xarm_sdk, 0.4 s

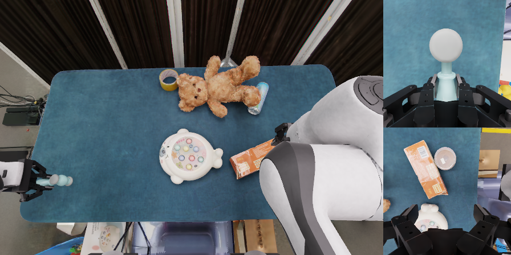R 326 -257 316, -2 0 -100, -100 0 2, 85. L 297 485 99, 3 -25 -97, -99 -10 0, 26. Camera 207 -33 854, 37 1 -93, 0 -100 -1
right.set_servo_cartesian([325.8, -256.5, 316.4, 179.1, 0.1, -90.0])
right.set_gripper_position(849)
left.set_servo_cartesian([296.8, 484.7, 99.4, -179.8, -14.6, -84.2])
left.set_gripper_position(256)

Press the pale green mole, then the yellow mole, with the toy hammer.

left.set_servo_cartesian([296.8, 482.9, 102.1, -179.7, -14.8, -84.1])
left.set_gripper_position(2)
